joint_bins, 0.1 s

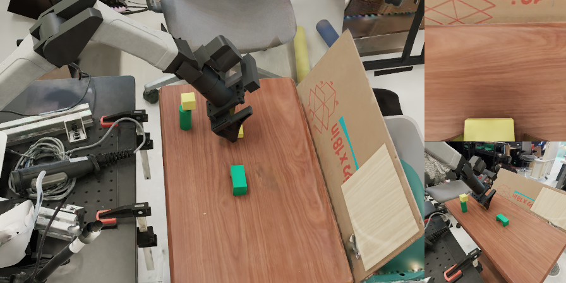R joints 15 145 105 -14 9 12, 556 133 14, 61 0 -80, 0 -100 0, 74. Camera 452 -809 1009, 4 67 -74, 100 -6 0

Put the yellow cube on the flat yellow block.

129 116 126 124 128 128 255
